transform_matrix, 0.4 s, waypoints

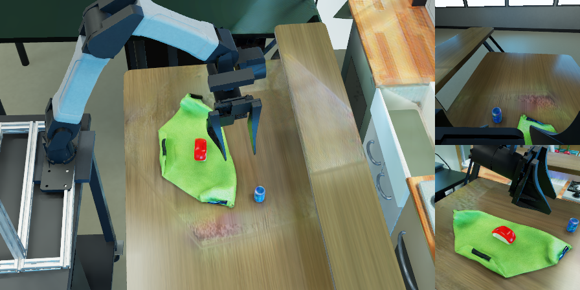R 401 -68 91, 20 -93 -30, -98 -20 -2, 61. Camera 327 -878 1148, 2 62 -79, 100 -3 0
matrix: 0.037 -0.979 0.200 0.401 -0.296 -0.202 -0.934 -0.068 0.955 -0.024 -0.297 0.091; gripper: 0.061

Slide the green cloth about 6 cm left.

matrix: -0.001 -0.994 0.112 0.361 -0.754 -0.073 -0.653 0.002 0.657 -0.085 -0.749 0.085; gripper: 0.060
